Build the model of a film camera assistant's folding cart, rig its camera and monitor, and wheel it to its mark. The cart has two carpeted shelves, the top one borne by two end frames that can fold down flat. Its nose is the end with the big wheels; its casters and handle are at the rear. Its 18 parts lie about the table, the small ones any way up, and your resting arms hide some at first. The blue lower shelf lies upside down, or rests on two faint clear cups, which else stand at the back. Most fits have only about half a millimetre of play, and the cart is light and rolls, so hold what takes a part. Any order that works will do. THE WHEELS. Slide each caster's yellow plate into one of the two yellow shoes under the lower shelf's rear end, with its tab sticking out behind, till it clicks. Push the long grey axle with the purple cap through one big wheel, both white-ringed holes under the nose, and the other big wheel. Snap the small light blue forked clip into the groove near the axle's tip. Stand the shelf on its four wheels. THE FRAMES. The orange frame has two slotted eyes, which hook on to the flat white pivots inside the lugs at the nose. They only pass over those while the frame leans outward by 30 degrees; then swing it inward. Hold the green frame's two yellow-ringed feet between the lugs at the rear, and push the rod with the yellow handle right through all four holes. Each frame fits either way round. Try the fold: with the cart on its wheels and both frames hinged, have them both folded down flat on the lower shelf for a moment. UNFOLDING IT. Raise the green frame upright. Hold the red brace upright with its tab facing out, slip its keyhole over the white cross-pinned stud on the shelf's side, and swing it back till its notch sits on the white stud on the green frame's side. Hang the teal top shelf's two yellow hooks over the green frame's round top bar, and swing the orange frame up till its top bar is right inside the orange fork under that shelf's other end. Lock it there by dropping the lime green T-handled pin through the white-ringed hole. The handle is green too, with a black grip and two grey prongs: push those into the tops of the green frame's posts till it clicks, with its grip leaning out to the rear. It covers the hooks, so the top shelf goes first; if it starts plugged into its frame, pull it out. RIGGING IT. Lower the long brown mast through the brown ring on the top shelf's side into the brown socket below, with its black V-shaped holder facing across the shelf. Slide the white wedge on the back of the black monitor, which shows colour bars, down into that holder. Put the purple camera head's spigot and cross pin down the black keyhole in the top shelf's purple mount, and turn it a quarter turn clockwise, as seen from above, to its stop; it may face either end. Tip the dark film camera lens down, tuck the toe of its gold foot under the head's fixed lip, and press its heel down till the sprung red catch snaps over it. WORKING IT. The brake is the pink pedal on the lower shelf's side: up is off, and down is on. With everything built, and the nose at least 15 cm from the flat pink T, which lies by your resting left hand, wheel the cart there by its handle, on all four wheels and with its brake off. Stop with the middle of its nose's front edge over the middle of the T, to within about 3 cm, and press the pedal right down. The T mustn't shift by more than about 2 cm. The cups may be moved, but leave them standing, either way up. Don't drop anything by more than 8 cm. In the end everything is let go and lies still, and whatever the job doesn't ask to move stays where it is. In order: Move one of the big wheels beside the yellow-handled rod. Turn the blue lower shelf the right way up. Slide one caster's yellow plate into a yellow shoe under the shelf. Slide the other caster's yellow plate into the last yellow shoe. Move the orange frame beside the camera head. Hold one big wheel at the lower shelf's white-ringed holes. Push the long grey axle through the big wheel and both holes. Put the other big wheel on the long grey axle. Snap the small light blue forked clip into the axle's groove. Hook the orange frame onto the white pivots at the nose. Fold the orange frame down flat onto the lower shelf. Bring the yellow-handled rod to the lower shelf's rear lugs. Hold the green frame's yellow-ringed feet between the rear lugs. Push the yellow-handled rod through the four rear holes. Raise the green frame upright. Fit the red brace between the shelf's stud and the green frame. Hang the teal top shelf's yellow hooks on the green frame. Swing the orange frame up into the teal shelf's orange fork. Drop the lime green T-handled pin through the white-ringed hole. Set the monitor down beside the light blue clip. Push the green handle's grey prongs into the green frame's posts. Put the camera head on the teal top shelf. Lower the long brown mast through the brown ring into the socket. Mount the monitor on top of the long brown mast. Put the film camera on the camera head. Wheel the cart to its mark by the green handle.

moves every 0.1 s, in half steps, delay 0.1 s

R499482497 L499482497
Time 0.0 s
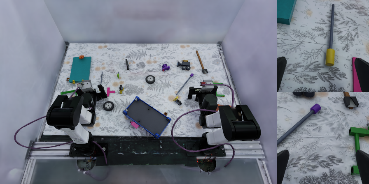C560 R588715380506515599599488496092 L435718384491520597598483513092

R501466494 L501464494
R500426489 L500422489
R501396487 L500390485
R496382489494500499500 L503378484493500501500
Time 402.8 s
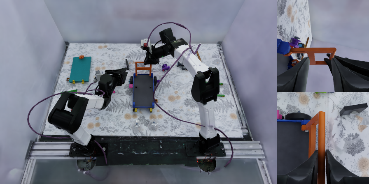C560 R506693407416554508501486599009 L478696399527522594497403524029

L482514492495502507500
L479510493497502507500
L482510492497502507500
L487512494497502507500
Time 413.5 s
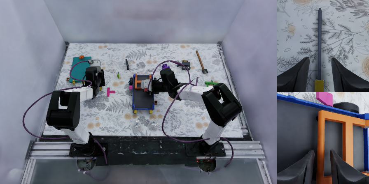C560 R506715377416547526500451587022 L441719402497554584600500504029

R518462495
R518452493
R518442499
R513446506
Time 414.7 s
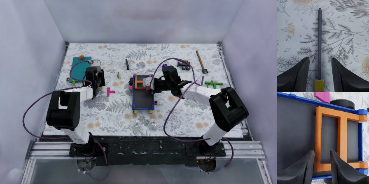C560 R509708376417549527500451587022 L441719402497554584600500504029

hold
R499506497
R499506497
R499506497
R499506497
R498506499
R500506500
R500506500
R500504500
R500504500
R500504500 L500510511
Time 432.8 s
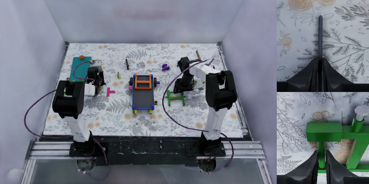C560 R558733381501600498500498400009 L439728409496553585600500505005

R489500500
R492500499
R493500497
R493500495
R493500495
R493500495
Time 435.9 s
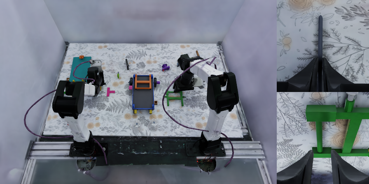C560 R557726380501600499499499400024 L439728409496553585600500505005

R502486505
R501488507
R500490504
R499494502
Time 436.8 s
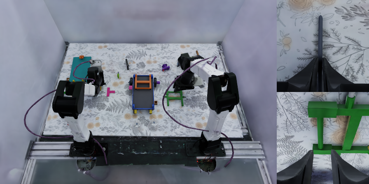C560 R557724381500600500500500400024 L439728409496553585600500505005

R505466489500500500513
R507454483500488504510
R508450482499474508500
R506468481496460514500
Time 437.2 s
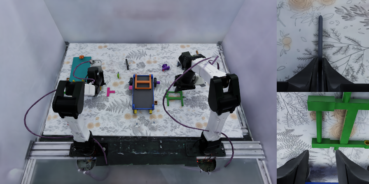C560 R557718380499600502503502400037 L439728409496553585600500505005

R503486482493452517500
R499500482494446519500
R496506485494442519500
R492510488496440520500
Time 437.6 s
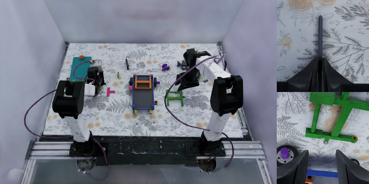C560 R558715378492600501525503403037 L439728409496553585600500505005

R491514490496440520500
R491518490497440523500
R493518491497442523500
R495518491499442523500
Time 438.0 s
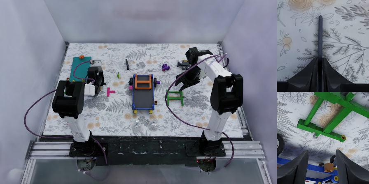C560 R558714377485599499550507414037 L439728409496553585600500505005

R494516493500442524500
R492516492503442523500
R492516492505444524500
R492516492507444525500
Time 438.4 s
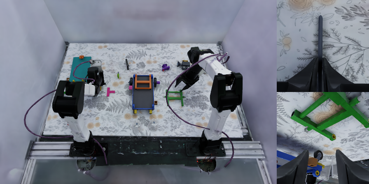C560 R558714376477597497570514430037 L439728409496553585600500505005

R492514494508444527500
R493516497510444528500
R493514497510446528500
R491514496512446527500
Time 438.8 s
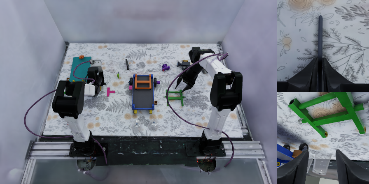C560 R558714375469595495584525451037 L439728409496553585600500505005

R490514498514446528500
R490514498516446529500
R490514498518448529500
R492514499518448529500
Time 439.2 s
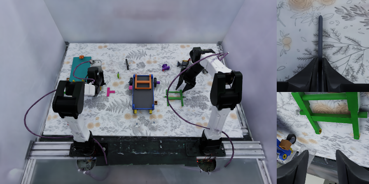C560 R558714374461592494590536476037 L439728409496553585600500505005

R489514500520450530500
R489516500521450531500
R490516498521450531500
R490518498523450532500
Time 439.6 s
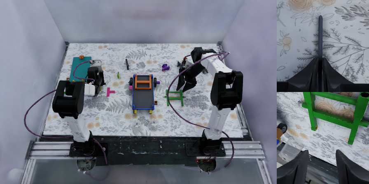C560 R558713374453588494588547502037 L439728409496553585600500505005

R489518495523452532500
R487520494525452533500
R488520493525454533500
R488520493528454532500
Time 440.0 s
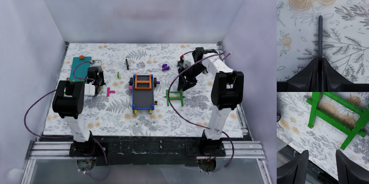C560 R558713373446584494580554527037 L439728409496553585600500505005

R488518493530456532500
R487516494533456534500
R485512494536458533500
R486506496540458535500
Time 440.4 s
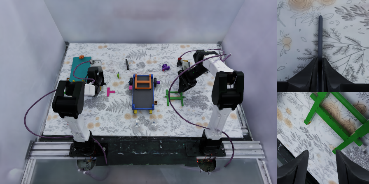C560 R558715372439579492566556549037 L439728409496553585600500505005

R486500498542460534500
R485498500544460534500
R483500499544462534500
R484502497544462534500
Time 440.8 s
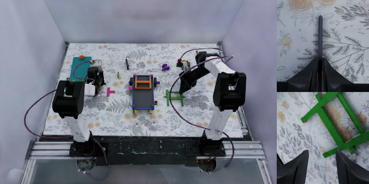C560 R559714371433574494549551571037 L439728409496553585600500505005

R484502497547464533500
R483500499547464533500
R483498499548466534500
R482498501549466532500
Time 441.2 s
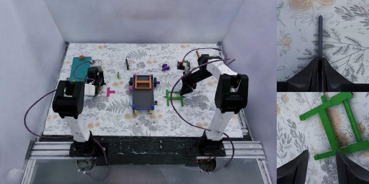C560 R559714370427568496531539587037 L439728409496553585600500505005

R483500499549468532500
R483500499551470533500
R483500499551470533500
R485508495551472533500
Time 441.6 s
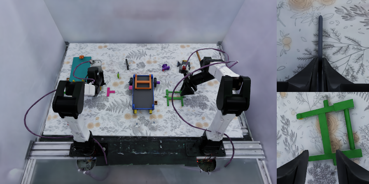C560 R559715370421561498514521597037 L439728409496553585600500505005

R485514494549474532500
R485514494536480527500
R486512496525488522500
R486510498516494518500
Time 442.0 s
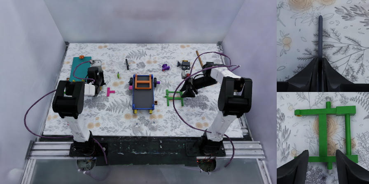C560 R560717369417556500502504600037 L439728409496553585600500505005

R486516492508498517500
R488518488504500517500
R489518491502500516500
R490518489500502515500
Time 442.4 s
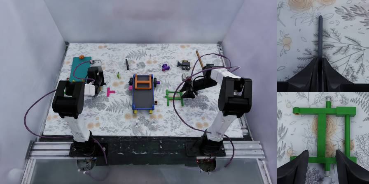C560 R560719368416555500500500600037 L439728409496553585600500505005

R489514491500502515500
R487514490498502514500
R485508494498502514500
R485506494496502514500
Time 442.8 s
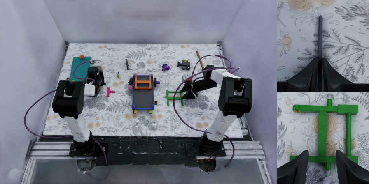C560 R560721368416555501500498600037 L439728409496553585600500505005

R486506492495502515500
R486506492495502515500
R486506492496502514500
R489506495496502509500
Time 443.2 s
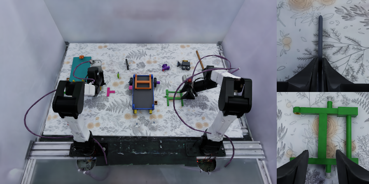C560 R559721367414552501500499600037 L439728409496553585600500505005

R494506499498502506500
R497502501
hold
hold
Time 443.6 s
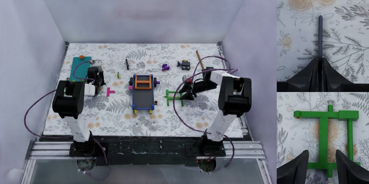C560 R558721367413549501500499600037 L439728409496553585600500505005

hold
hold
R492512499
R482524501
R482522501
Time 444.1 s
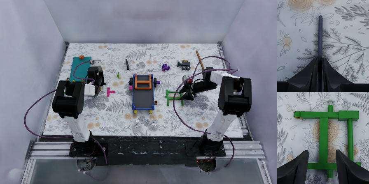C560 R558722367413549502502499600037 L439728409496553585600500505005

R478522506
R477520508500502500500
R478520506
R478518506
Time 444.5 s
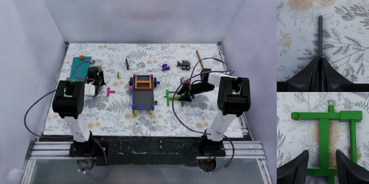C560 R556726367413549502502500600037 L439728409496553585600500505005

R483510508
R483510508
R482510505
R480514502
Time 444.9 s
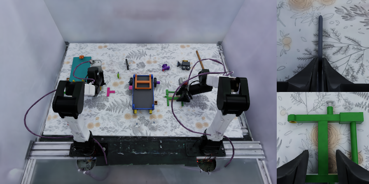C560 R554728367413550503503500600037 L439728409496553585600500505005

R480512502
R483508504
R489504504
R492500503
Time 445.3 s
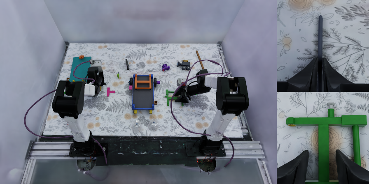C560 R553729367413550503503500600037 L439728409496553585600500505005

R493500501
R492500499
R492500499
R494500499
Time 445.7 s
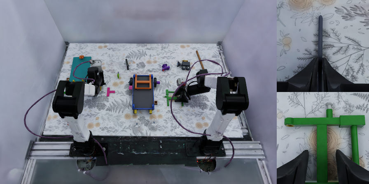C560 R552729368413550503503500600037 L439728409496553585600500505005

R496500500
hold
hold
hold
R499498502501500498463
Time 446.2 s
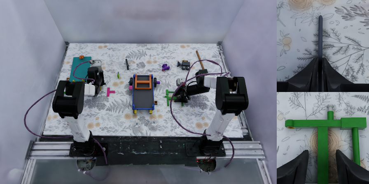C560 R552729367413549502503500600037 L439728409496553585600500505005

R499498502500500500463
R499498502500500500476
R502498501503500499487
R502498501503500499487
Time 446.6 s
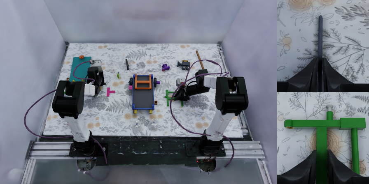C560 R552729367413549502503500600014 L439728409496553585600500505005

R502498501503500499487
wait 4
R502482501 L501480498
R502466501 L501462498
R502436501 L512450483500514500495
R501410503 L521438472503526499495
R502410505 L525440472504530500495
R502404505 L528462460502536501495
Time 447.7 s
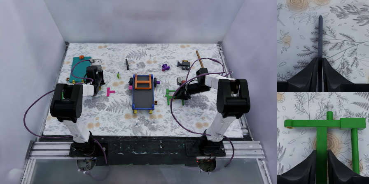C560 R551720368413549503503498600014 L441720407502552586600499498005

R501406498 L532490446497540503495
R502410496494500499490 L531504444495540502495
R490406493 L534498441497544503495
R479404489498500499490 L537488444499546502495
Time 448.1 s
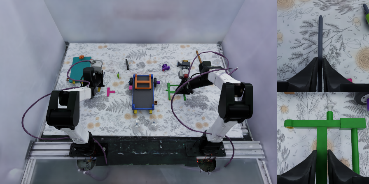C560 R551709369413549504503498600014 L445719400516553583598500482005

R474416484 L535486450500544500495
R451442483502500501490 L537488449500544500495
R433470484503500499490 L536494446498544499495
R422492484504502500490 L538498442497544501495
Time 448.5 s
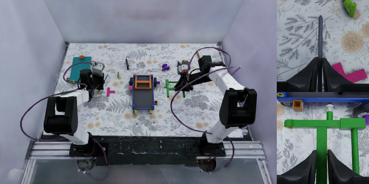C560 R545699365413549502501497600014 L449717394531552580593500464005

R417506490507504499490 L540496439498544499495
R419510500512508498490 L540496439498546499495
R421508512514510497490 L538498438498546499495
R417506514518510499490 L539498436496546498495
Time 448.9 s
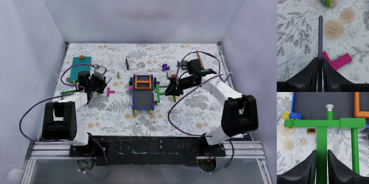C560 R531702358413549498497497600014 L454715387545552573585501447005

R416502518520512500490 L538500433496546498495
R418502519519512502490 L538500432496546498495
R415498520521514502490 L540498428496548498495
R412496523521514502490 L542500424494550498495
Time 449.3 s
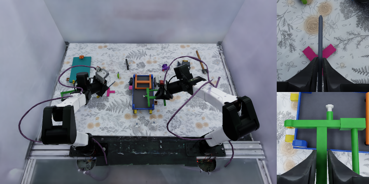C560 R518705355413550499495494600014 L458714381557552563574502432005

R423496526521514502490 L539500430494546498495
R433498528518514503490 L543494427494550498495
R446504529514514502490 L544488423497556497495
R465504531513514501490 L551480417498562495495
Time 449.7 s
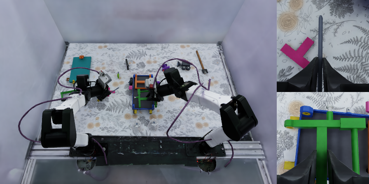C560 R507705354413549502496488599014 L462716371568554549558500419005

R478500530511512500490 L554474415501566494495
R489496530510512502490 L556474411499566493495
R494496530510510502490 L553476412497562492495
R493498525508510501490 L549480423495552491495
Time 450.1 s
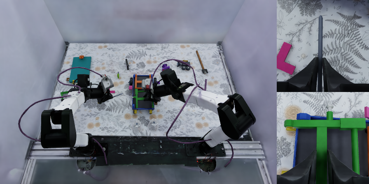C560 R505705354413549505498487599014 L467713362578554531535502406005

R494498524508508501490 L542484429493544491495
R496500520506506501490 L537488435491538490495
R496500514 L534486441491534490495
R499500508 L534484447493530491495
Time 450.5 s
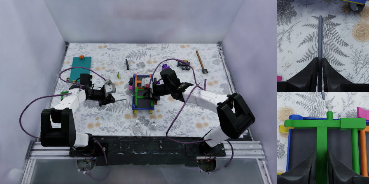C560 R504706357413549509501484599014 L470713355582555517519502402005

R498498504 L530482452493528491495
L526482461491520490495
L524482465491518490495
L524484465491518490495
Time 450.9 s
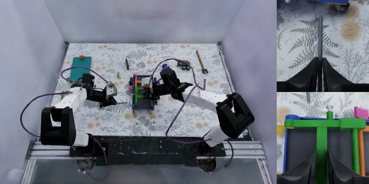C560 R504706358413548509501483599014 L472712352583555510510503401005

L527484462491520490495
L526482465491518490495
L522482470490514489495
L520482474490510489495
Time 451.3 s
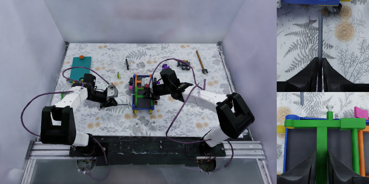C560 R504706358413548509501483599014 L473712350583555505504503400005

L517484477490508489495
L517484477490506489495
L518484479491506490495
L516486483491506490495
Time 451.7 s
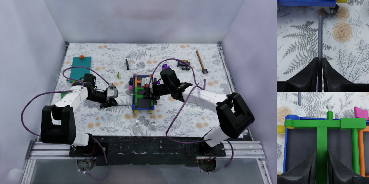C560 R504706358413548509501483599014 L474711349584554503503502400005

L510490487494504493495
L506494492495502496495
L502498494
hold
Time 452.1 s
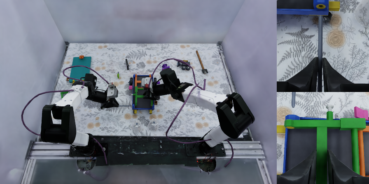C560 R504706358413548509501483599014 L475710347586551500501499400005

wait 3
R496498498501500498490 L503504503
R492498499503500499490 L509506504
R492498499 L509506504
R493498501 L505506504
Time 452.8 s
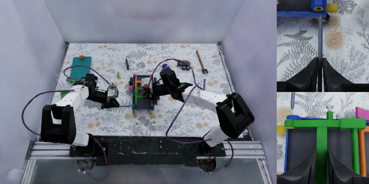C560 R504706357413549508500484599014 L477710347586551499499499400005

R498496506 L500506504
R499496508 L498506504
R499496508 L497506501
R499496508 L497506501
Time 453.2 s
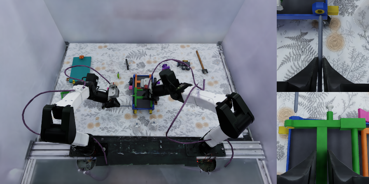C560 R504706356413549508500484599014 L477710347586551499500499400005

R499496508 L497506501
R499496508 L498508499
R498494506 L496508498
R498496504 L497508497
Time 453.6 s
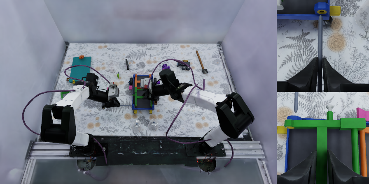C560 R504706357413549509501483599014 L477710348586550500500499400005

R497496501 L497504497
L496504498
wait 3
R499498502
R498500504
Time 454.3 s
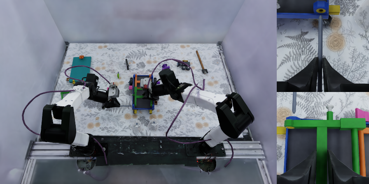C560 R503706357413549510501482598014 L477710347586551500501499400005

hold
hold
hold
hold
